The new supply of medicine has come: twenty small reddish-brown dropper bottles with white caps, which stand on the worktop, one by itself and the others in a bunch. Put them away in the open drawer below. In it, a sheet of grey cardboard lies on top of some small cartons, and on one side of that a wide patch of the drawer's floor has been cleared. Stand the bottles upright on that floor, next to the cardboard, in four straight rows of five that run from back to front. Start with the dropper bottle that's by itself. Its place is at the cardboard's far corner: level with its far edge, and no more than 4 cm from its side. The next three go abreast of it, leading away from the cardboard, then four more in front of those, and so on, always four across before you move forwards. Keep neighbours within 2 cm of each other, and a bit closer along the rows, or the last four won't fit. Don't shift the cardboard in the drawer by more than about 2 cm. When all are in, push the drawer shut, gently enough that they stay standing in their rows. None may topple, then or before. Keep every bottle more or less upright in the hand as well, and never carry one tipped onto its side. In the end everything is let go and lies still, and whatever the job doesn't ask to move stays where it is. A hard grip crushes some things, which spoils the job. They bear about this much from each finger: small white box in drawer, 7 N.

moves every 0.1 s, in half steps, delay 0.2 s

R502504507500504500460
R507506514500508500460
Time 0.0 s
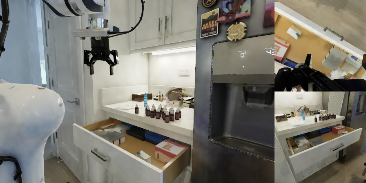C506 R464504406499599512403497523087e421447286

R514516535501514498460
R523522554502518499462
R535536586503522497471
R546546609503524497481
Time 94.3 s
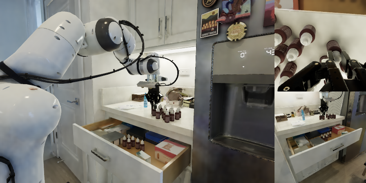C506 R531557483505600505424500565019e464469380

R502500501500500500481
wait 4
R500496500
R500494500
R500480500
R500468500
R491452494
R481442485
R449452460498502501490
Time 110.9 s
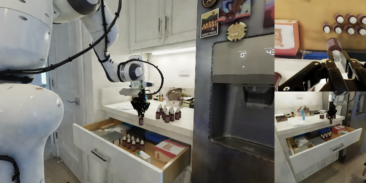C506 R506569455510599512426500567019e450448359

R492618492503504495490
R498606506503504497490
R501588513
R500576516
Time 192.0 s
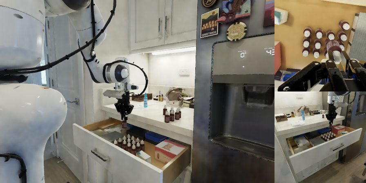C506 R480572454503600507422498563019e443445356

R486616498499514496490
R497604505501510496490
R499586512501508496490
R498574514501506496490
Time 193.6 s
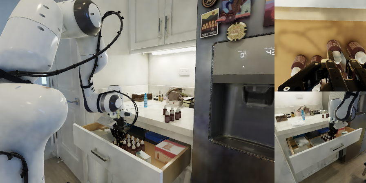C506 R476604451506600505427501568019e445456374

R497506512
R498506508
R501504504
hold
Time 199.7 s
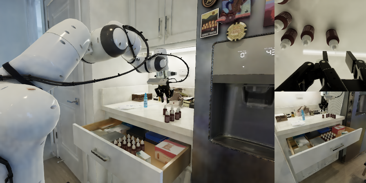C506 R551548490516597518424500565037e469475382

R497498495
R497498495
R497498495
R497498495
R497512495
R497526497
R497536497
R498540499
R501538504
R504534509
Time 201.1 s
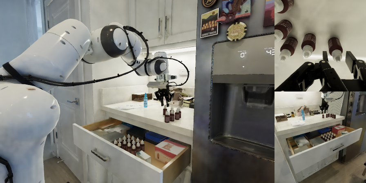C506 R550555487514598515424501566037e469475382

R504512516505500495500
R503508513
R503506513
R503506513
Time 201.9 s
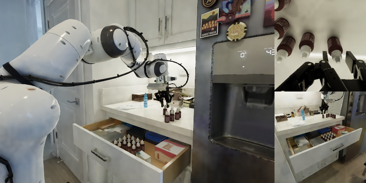C506 R551556489516597518424500565037e469475382

hold
hold
hold
R502500499500502500463
R502500499500502500463
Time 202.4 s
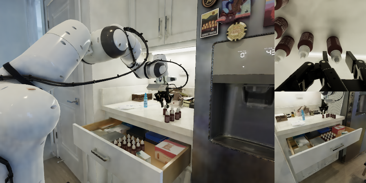C506 R551557489516597518424500565037e469476383

R502500499500502500467
R502500499500502500477
R502500499500502500482
R502500499500500500482
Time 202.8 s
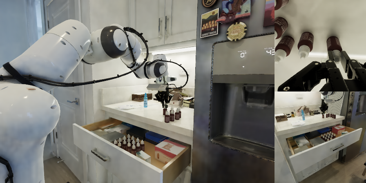C506 R551557489516597518424500565019e469476383

R502500501500500500482
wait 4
R500496500
R500494500
R500482500
R500470500
R491452496
R483440487
R450446464
R418454443
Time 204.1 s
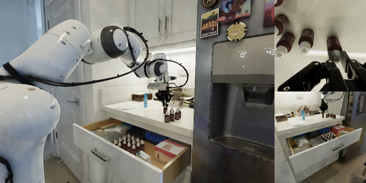C506 R551553490517596520424500566019e468474382

R376472413495502505490
R349484392
R331498373
R322506360496502499490
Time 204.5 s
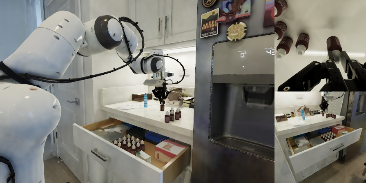C506 R541549486516597520425499566019e462465376

R320516353
R320524353
R325538356498502499490
R330548362
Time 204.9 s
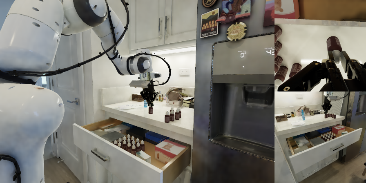C506 R518552472516597518426500568019e451451364

R343570374
R355586383
R379608402502500499490
R399624420
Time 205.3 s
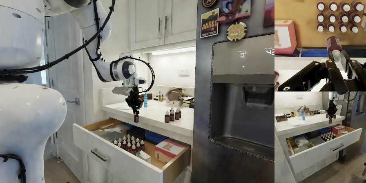C506 R496563456516597516428500569019e445444353

R430624444
R455622467
R476610488
R487600501
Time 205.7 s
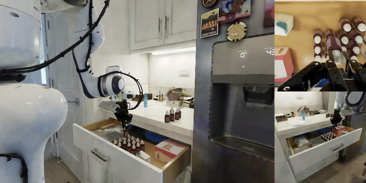C506 R484581445516597517429499570019e443444354

R494584507
R497572510
R500556515
R502546517
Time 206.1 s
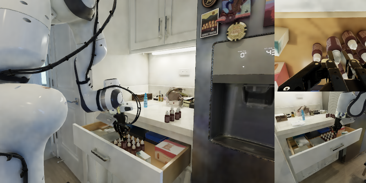C506 R483597443516597517429499570019e445449364

R501538519
R501532519
R502526517
R500522516
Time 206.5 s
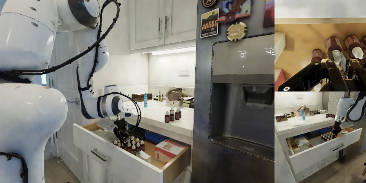C506 R483602444516597517429499570019e446452368

R500514515
R499508512
R497504512
R497500510
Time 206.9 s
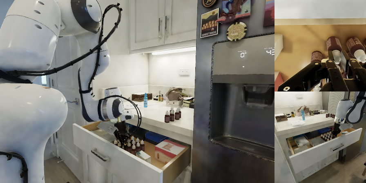C506 R484604445516597517429499570019e447454371

R497500510
R496500509
R496500507
R497502505
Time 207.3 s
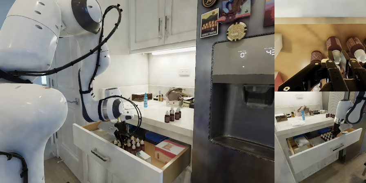C506 R484604446516597518428500570019e447454371

hold
hold
hold
hold
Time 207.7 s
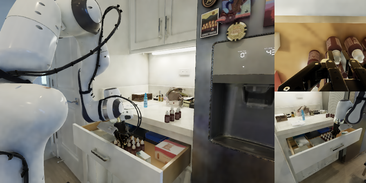C506 R483605446517597518428500569019e446455372

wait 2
R500498500500502500514
R500498500500502500511
R500498500500502500511
hold
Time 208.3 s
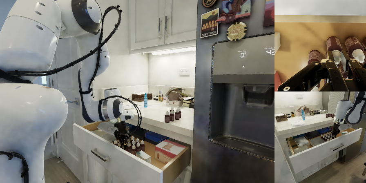C506 R483605446517597518428500569026e446455372

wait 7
R499490498
R499480498
R499452498
R499426498
R502382494
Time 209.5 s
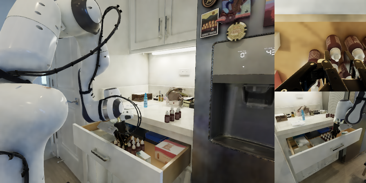C506 R484604447517597518428500570030e446453370

R502348492
R518320494
R532304498
R560312508497492503500
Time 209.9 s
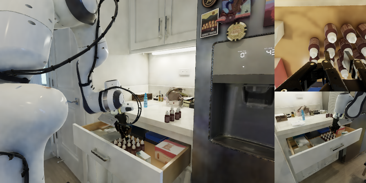C506 R486588449518597518430500571030e445448361

R586326519497490503500
R614358532495488505500
R633386544495486505500
R648416558495484505500
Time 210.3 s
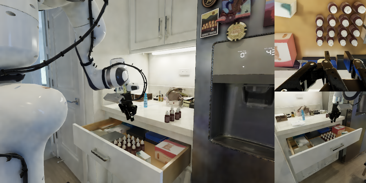C506 R497560453519596519429500570030e444442349

R660440569495484505500
R669464580492482506500
R675482588492482506500
R678496595492482506500
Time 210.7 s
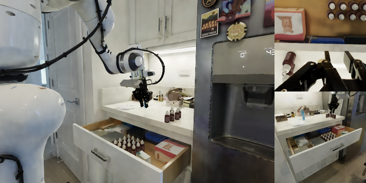C506 R519546459517597519426500567030e449445353

R679504597495482505500
R662512592497482505500
R647516586496482507500
R609526572498484508500
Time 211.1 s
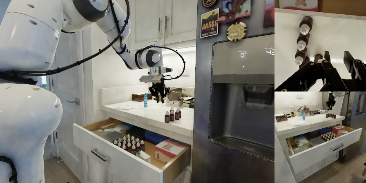C506 R545543468516597517422502563030e459455366

R580532558500486508500
R546528543502488507500
R523518529502490507500
R509508519502492507500
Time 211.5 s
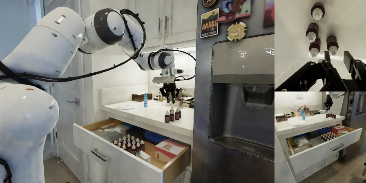C506 R559547476516598515420503560030e468467376

R501500511502492507500
R500498506502494509500
R499502504502494509500
R501504502502494507500
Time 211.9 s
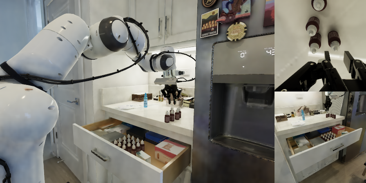C506 R560547478515598515420503559030e471472378

R504506501503496505500
R502506501
hold
R496500501
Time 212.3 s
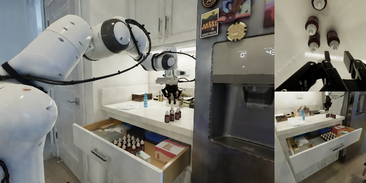C506 R560548478512598517418500557030e472473378

R496498501
R496498499
R499498498
hold
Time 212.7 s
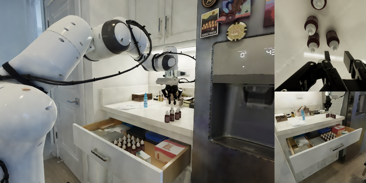C506 R560548478511598517418499557030e472473378

R499512498499502498505
R498524499499502498505
R498534499
R501542498
R502540501
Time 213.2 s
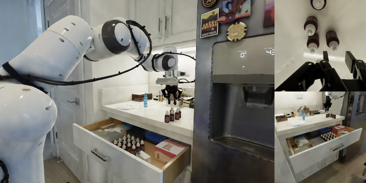C506 R559549478511598517418499557035e473473378

R506536502
R505528503
R505524503
R503516503
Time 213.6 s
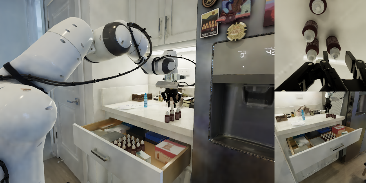C506 R559554478510598515418500557035e473475379

R503512503
R503508505
R503506505
R503506505
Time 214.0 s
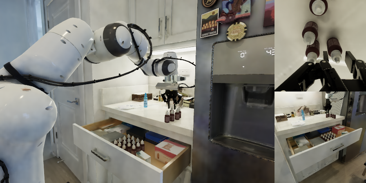C506 R559556478510598515418500557035e473475379

R501506502
hold
hold
R499496496
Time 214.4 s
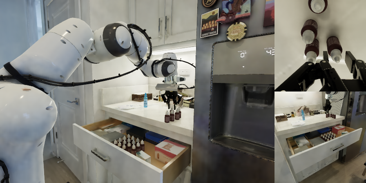C506 R560557479512598517418500557035e473475379

R500494494
R500494494
R497494495
R497494495
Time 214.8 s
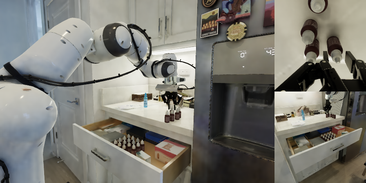C506 R560557479512598517418500557035e473475379

R497496497
hold
hold
hold
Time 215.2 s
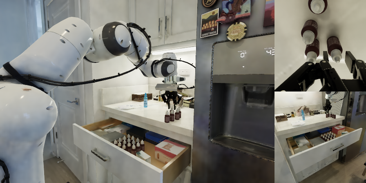C506 R560556478512598517418500558035e472474379

hold
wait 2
R502500501500498500465
R502500501500498500465
R502500501500498500468
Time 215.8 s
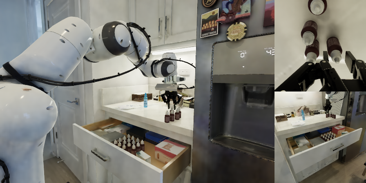C506 R560557478512598517418500558031e472474379

R502500501500498500478
R502500501500498500481
R502500501500498500481
R502500501500498500481
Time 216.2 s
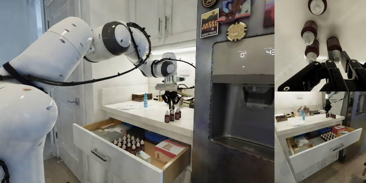C506 R560557478512598517418500558019e472474379

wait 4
R502498501
R502494501
R502482501
R500470500
R491454496
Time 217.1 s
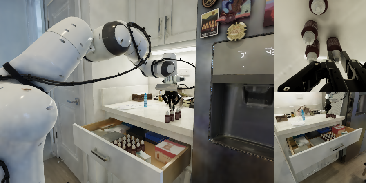C506 R560556478512598517418501557019e472474379

R480442491
R448450472499502504490
R419462454497504503490
R376482430497508503490
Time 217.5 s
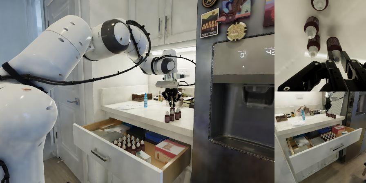C506 R560550478514597518418501557019e470470377

R347496412497510503490
R328508399499512502490
R319514386502514501490
R319524378502516501490
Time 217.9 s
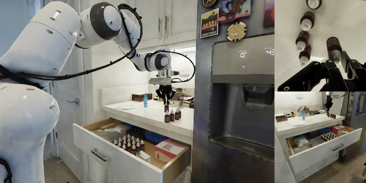C506 R544548471512598516418501557019e462459369

R322530374502516501490
R328544378504516501490
R334554384504516499490
R346576395506516500490
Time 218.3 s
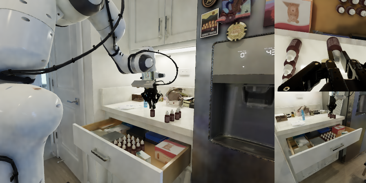C506 R520553457513598514421502561019e451447356

R358592404506516500490
R382614423506516500490
R405630438506514502490
R438630461506514502490
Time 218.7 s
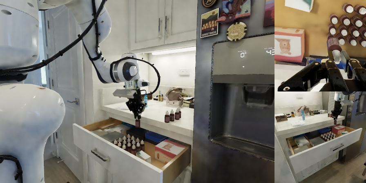C506 R499567443514598513423502564019e445442347

R466628481506514500490
R488614499504512499490
R499604510504510499490
R506588516502510499490
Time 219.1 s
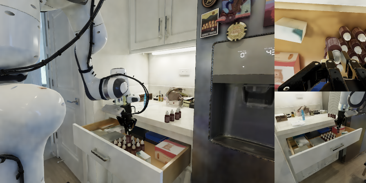C506 R490585436514598514425501566019e445443352

R507576520502510499490
R508562523502508499490
R510552525504508499490
R512544526504508499490
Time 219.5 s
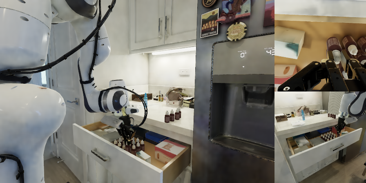C506 R489597436514598514426501567019e448448361

R512538526504508499490
R512532524504510499490
R512528524504510501490
R513522522504510501490
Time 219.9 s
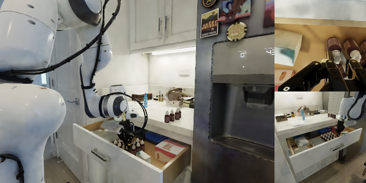C506 R489602437514598514425501567019e449451365

R511514520504510501490
R512510518504510499490
R512506518504510499490
R510506517504510499490
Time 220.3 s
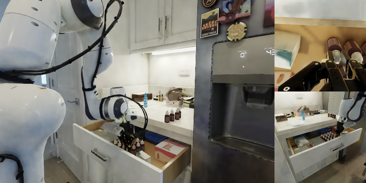C506 R490604437514598514425501567019e450452367

R510506515504508501490
R509506513502508501490
R508506508
R505504505
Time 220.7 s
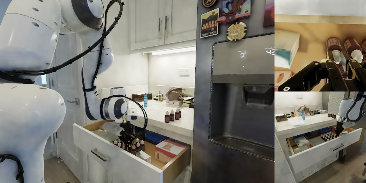C506 R490604439515598515427501568019e450453368

hold
hold
hold
hold
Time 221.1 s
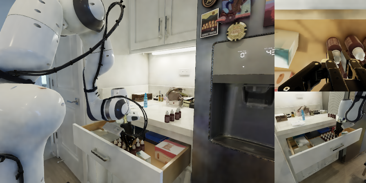C506 R491605440515598514429500570019e450454369

R499498498
R499498498
R499498498
R499498498
R499498498
R499498498
R499498498500498500514
R499498498500498500513
R499498498500498500513
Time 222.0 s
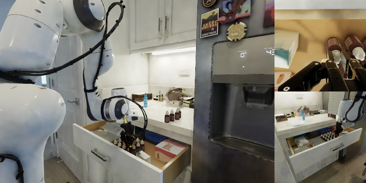C506 R491605440515598514429500570019e450454369

R499498498500498500505
hold
R499498498
R499498498
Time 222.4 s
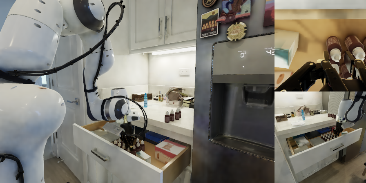C506 R491605440515598514429500570032e450454369

hold
hold
hold
hold
R498488499
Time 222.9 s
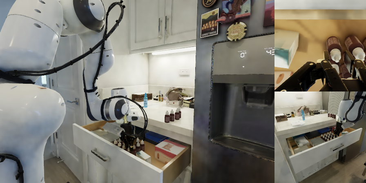C506 R491605439515598515428500569032e450453369

R498480499
R500458500
R499438498
R500404494
R499376489
R509344490495500503507
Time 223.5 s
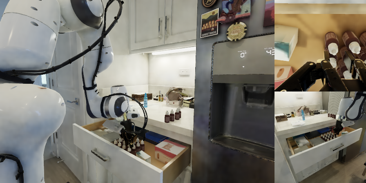C506 R491598441515597517428499569032e449450363

R518326488493500502507
R542320490491500504507
R563324496490502508500
R595344507487502509500
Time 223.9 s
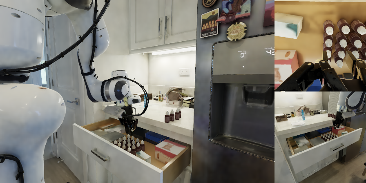C506 R493576441514598516427499569039e445443350

R618364517487502511500
R642398525484502512500
R660424536482502514500
R673458544480500513500
